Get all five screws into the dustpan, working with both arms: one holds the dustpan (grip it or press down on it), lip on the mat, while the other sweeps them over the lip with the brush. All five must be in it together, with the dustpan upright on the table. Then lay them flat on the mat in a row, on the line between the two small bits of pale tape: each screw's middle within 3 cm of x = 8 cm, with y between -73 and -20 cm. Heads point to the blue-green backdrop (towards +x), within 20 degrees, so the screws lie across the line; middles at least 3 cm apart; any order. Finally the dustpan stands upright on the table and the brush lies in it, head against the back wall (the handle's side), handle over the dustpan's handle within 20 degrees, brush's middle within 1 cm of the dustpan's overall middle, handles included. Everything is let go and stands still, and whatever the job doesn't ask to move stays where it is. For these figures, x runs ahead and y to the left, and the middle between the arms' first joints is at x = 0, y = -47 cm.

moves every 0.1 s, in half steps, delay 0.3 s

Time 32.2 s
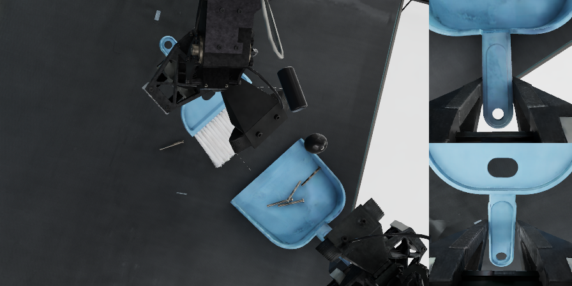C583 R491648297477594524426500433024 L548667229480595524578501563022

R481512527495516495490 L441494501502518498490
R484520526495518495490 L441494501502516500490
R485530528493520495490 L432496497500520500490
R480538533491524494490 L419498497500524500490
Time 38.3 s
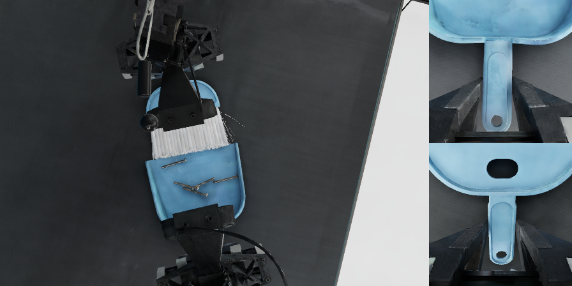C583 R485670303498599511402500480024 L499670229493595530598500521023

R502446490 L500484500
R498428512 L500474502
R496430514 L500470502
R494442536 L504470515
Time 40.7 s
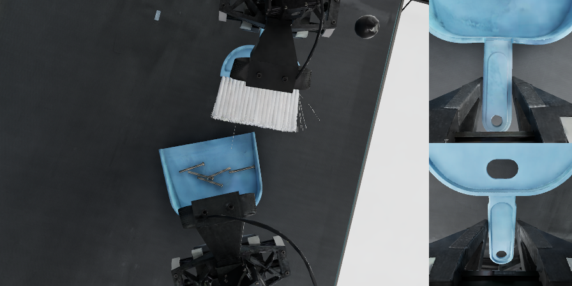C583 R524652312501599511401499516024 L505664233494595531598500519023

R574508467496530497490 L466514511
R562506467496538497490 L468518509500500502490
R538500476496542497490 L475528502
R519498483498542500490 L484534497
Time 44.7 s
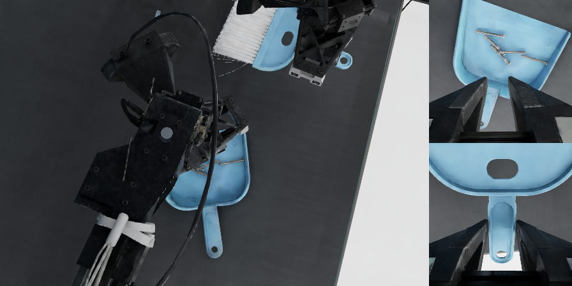C583 R541654304509600496542499591024 L492646265499600499589501546018

L500492502
L500494500
L500494500
L500494500
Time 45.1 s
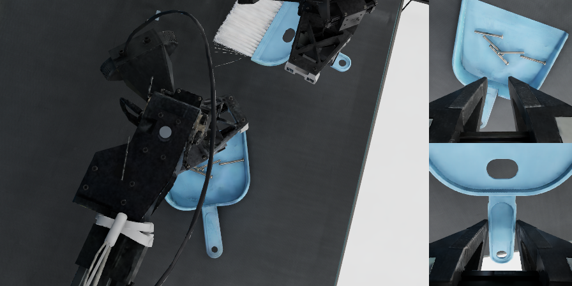C583 R541654304508600496550500587024 L492646266499600500589501546018

L500494500
L500496500
L500496500
L500496500
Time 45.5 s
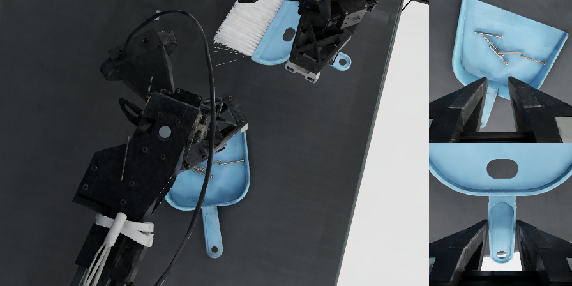C583 R541654304508600495549500587024 L492645266499600500588501547018

L500496500
L500496500
L500494502
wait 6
L500498500500458500492
L500500500500416500492
L500500500500392500495
L500500500500388500500
L500502500500388500500
L498502500500388500500
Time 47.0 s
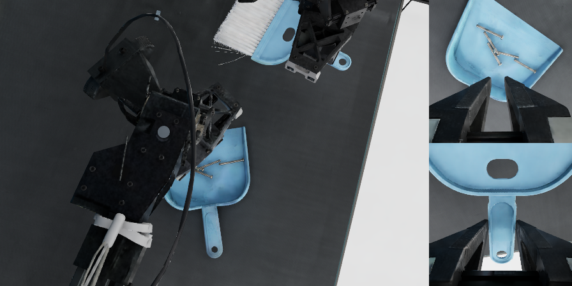C583 R541654305508600495549500587024 L492645265499600500560500580011

L505522495500418500500
L511542492498448500500
L517560484496464501500
L521568481496468501500
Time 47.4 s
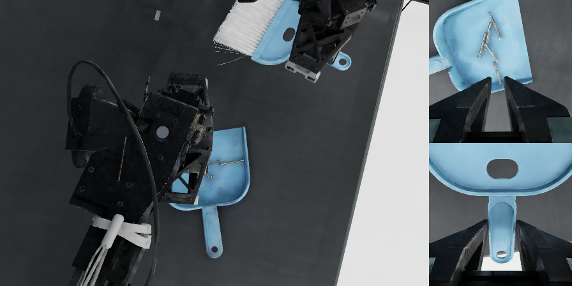C583 R541654305508600495549500587024 L493644266500600501503499600011

L526574478494468501500
L526580474491470503500
L526588474491470503500
L522588475491472503500
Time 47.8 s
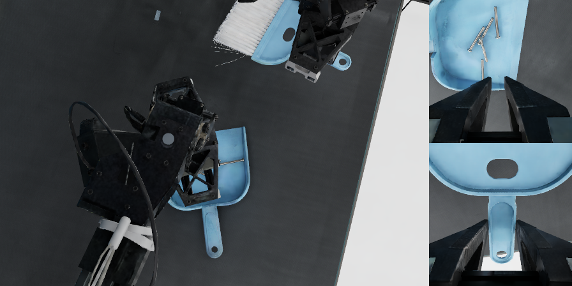C583 R541654305508600495549500587024 L495649266501600504475497597011

L514572476491482505500
L507566479491492505500
L503566480489500504500
L501566480489502504500
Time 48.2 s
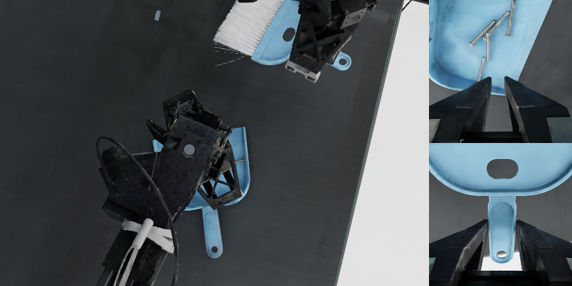C583 R541654305508600495549500587024 L499657265502600505456496590011

L499560482491502505500
L499558482491502505500
L499554482491502505500
L499554480489502504500
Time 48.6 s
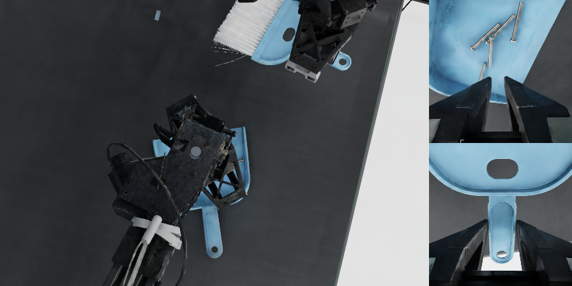C583 R541654305508600495549500587024 L500662264501600504454497589011

L499554480491502505500
L499552480491502505500
L499546480491502505500
L499542480491502505500
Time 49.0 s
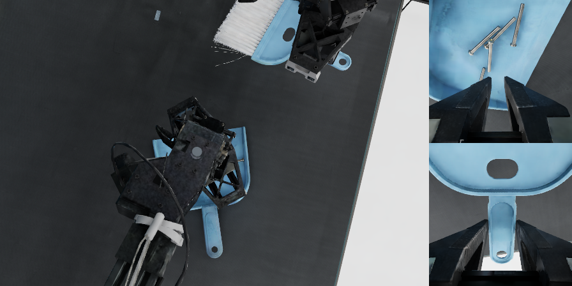C583 R541654305508600495549500587024 L500665264501600504454497589011

L499540480491502505500
L498540477489502504500
L499538480489502504500
L499536480491502505500
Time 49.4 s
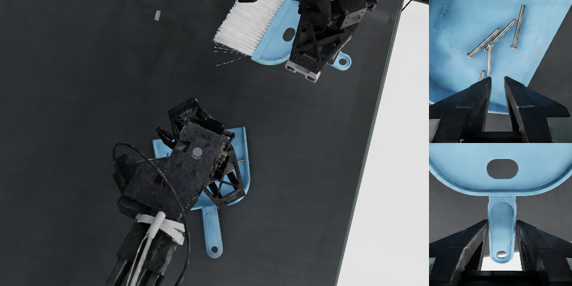C583 R541654305508600495549500587024 L500666265502600505454497589011

L499528482493502503500
L502516488
L501508496
L500504500
hold
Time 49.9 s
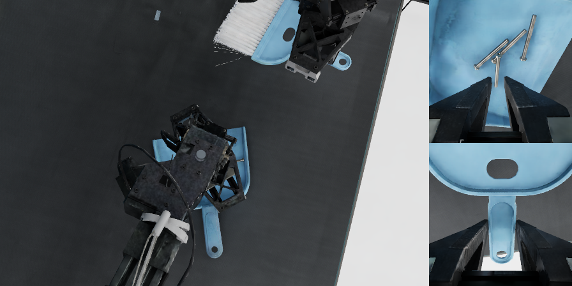C583 R541654305508600495549500587024 L500670262500600501455499589011

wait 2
L501500504500512500506
L501500504500524500506
L503504505500520500500
L503506509502510500500
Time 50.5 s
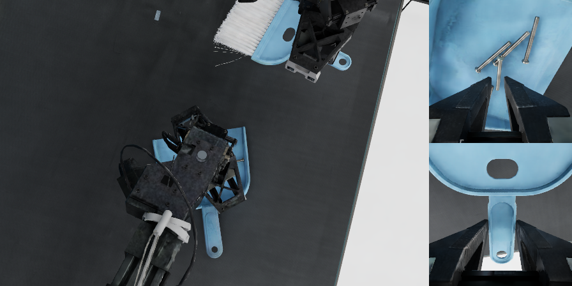C583 R541654305508600495549500587024 L500671262500600501456499590012

L503510509
L505512509
L505506507
L505508507
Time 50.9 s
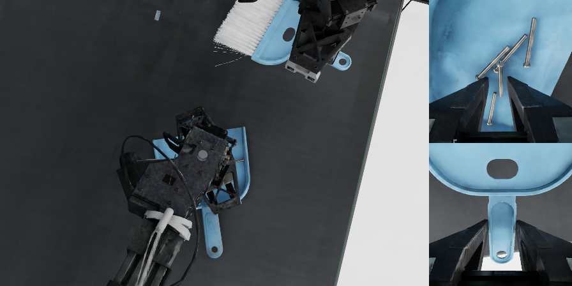C583 R541654305508600495549500587024 L500673261499600499464500593016

L505506507
L505504507
L503504505
L503502505
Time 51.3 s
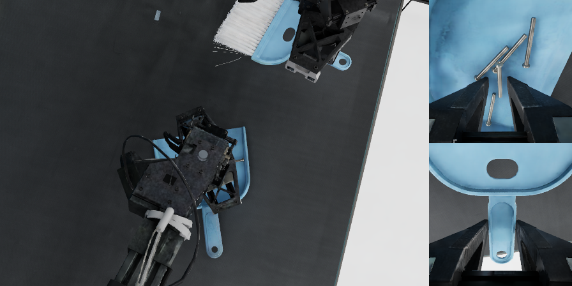C583 R541654305508600495549500587024 L500673262499600500464500593016

L503502505502500498484
L505502507502502498484
L501502506500500500494
L501502504
L501502506
L501502504
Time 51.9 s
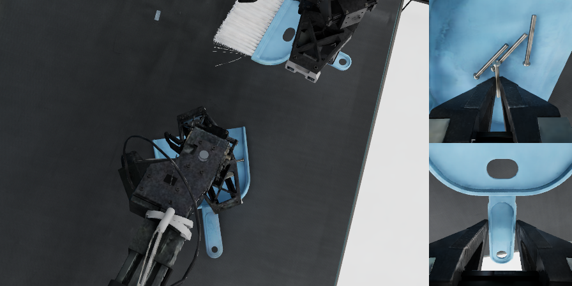C583 R541654305508600495549500587024 L500673262500600500464500593002

L501502504
L501502506
L501484506
L501466506
L501436506
L503412509
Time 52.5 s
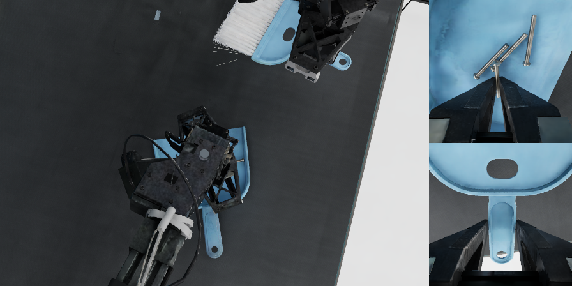C583 R541654305508600495549500587024 L500673262499600499464500593002

L504420513507500497499
L506440515509500495499
L504462513509500497499
L504468513507500497499
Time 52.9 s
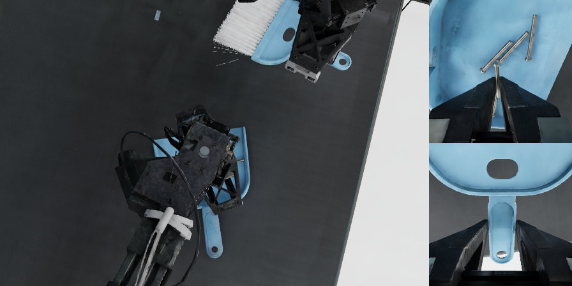C583 R541654305508600495549500587024 L500668261498600497464502593002

L504468513507500497499
L504470511507500497499
L503476509507500497499
L501484506
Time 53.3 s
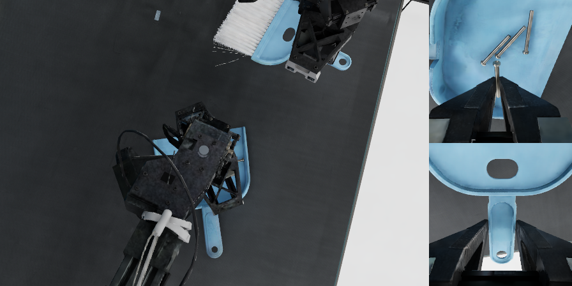C583 R541654305508600495549500587024 L500666261498600497464502593002

L499492504
hold
hold
hold
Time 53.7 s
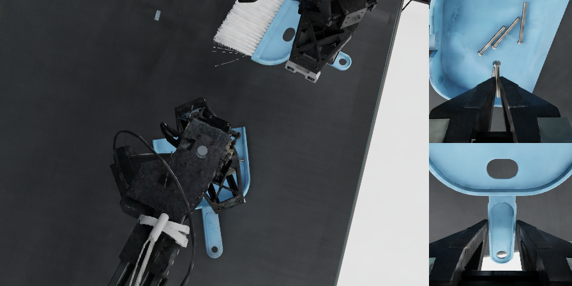C583 R541654305508600495549500587024 L500662262500600500464500593002

L471502514500514500499
L445504526500528500499
L443504527500522500499
L434506532500520500499
L432508534500528500499
L447512526498524502499
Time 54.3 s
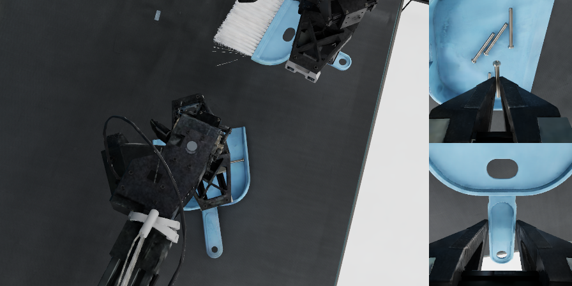C583 R541654305508600495549500587024 L496662264500600500475500597002

L439514529498522502499
L433524528496528501499
L444526521496522501499
L435528524494522501499
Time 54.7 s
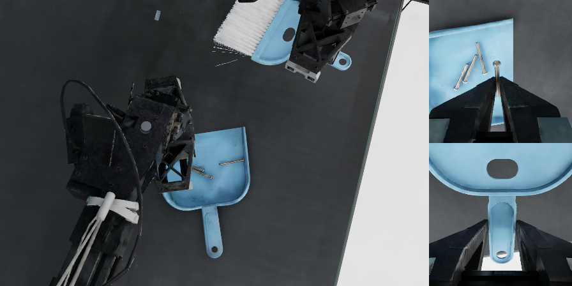C583 R541654305508600495549500587024 L486660270500600502491498600002

L433526528496528501499
L446526522496524501499
L439524525496524501499
L433524528496528501499
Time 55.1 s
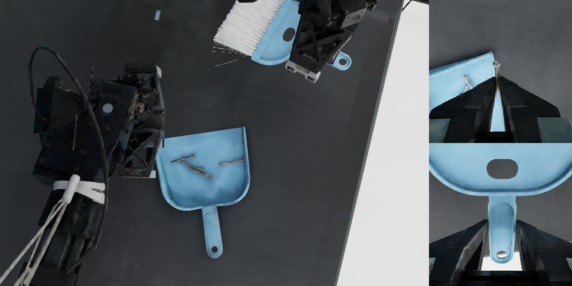C583 R541654305508600495549500587024 L476660275501600502508498600002

L444526521496522501499
L464552512496508501499
L488584502
L500572498
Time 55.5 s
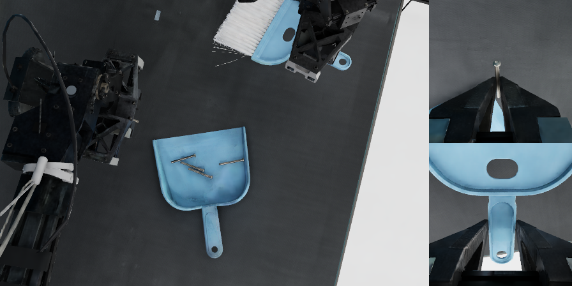C583 R541654305508600495549500587024 L466661280500600502525498597002

L501562492494502501499
L500556490494502501499
L500550488494502501499
L500538488494502501499
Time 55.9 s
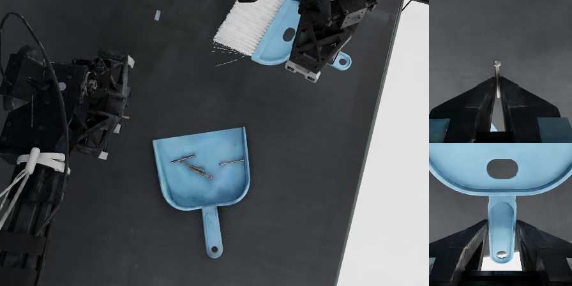C583 R541654305508600495549500587024 L462667282500600503527497596002

L500530488494502501515
L500530488494502501515
L500530488494500501511
L500530488494500501500
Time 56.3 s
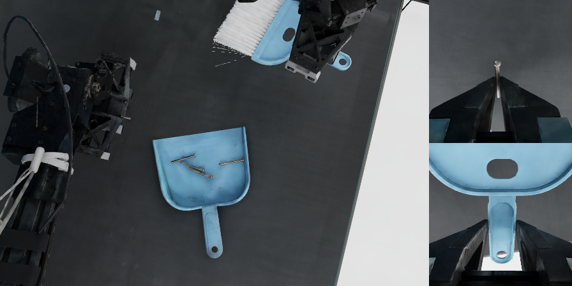C583 R541654305508600495549500587024 L462670282501600504527496596003

L500524488494500501500
L501514492
L503506496
L502462498
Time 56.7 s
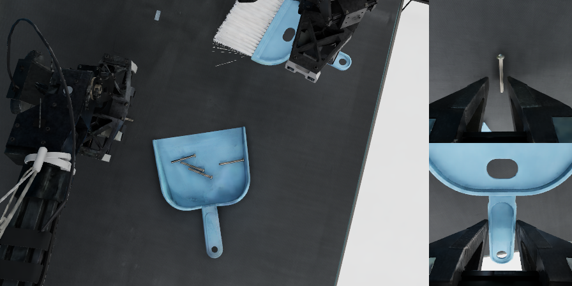C583 R541654305508600495549500587024 L462673281500600502527498596015

L502418498
L529420495502494500500
L558434495508486501500
L576454492508484499500
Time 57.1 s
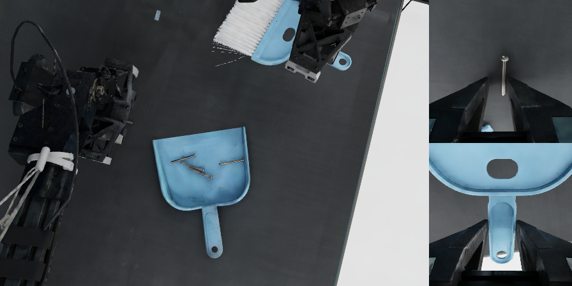C583 R541654305508600495549500587024 L462673279500600498528502596015

L584468481506484499500
L580472478506482499500
L572472481506480499500
L572472481506480499500
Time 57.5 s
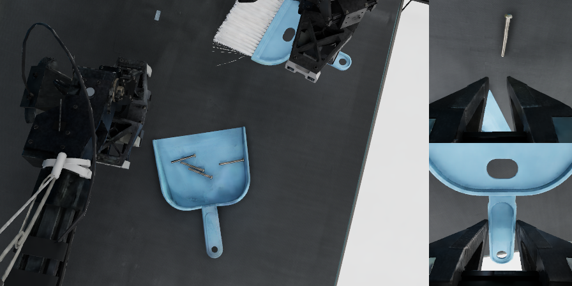C583 R541654305508600495549500587024 L473667276499600497519503598015

L576472480506480499500
L574474481506482499500
L576474480506482499500
L574474479504482499500
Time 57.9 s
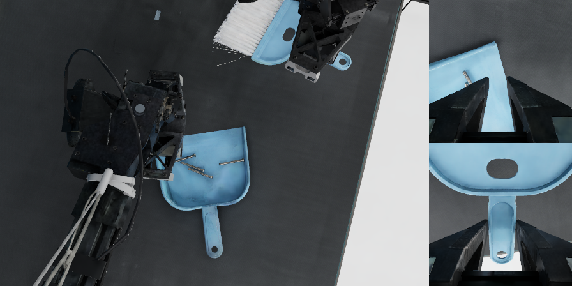C583 R541654305508600495549500587024 L484667272499600498507502600015

L570472483504484499500
L548474491505490497500
L539474496507490497500
L535476499507488497500
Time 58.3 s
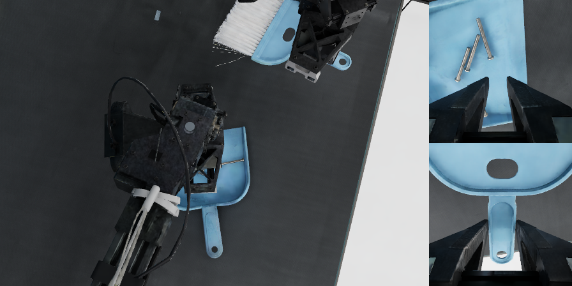C583 R541654305508600495549500587024 L498667267499600498496502600015

L535478499505490497500
L535476499505492497500
L530480501504494499500
L526484502504494499500
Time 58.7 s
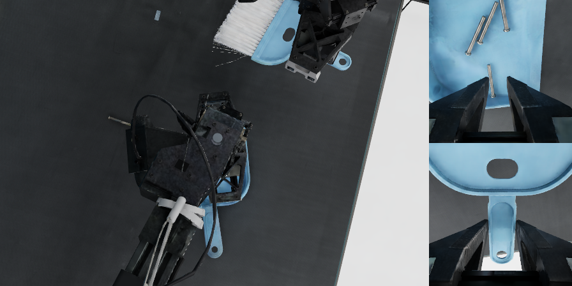C583 R541654305508600495549500587024 L504666265499600498490502599015

L522488502504494499500
L520490501502494498500
L518490501
L518490503
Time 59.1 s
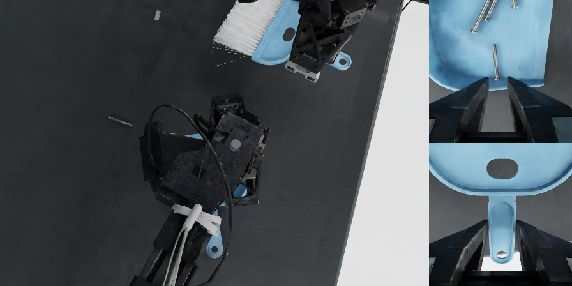C583 R541654305508600495549500587024 L509664264499600499487500599015

L512490504
L507492505
L505490505
L505490507
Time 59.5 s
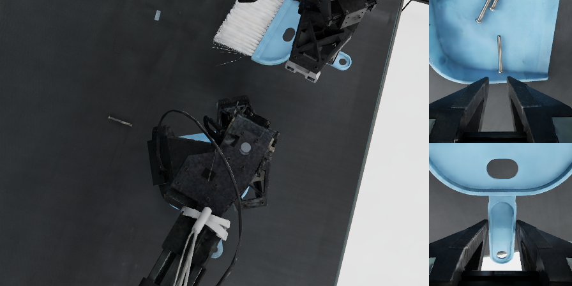C583 R541654305508600495549500587024 L511664263499600499485500599016

L505490507
L503492505
L503494505
L502496502
hold
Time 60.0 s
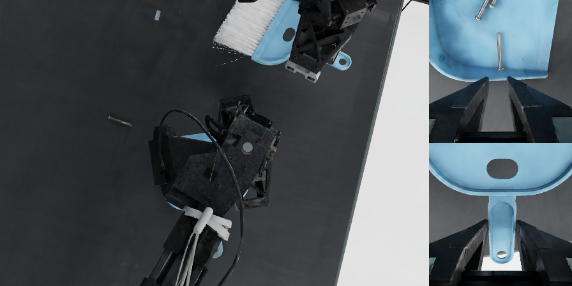C583 R541654305508600495549500587024 L512664263499600500485500599016

hold
hold
L488500498502496500500
L474500496
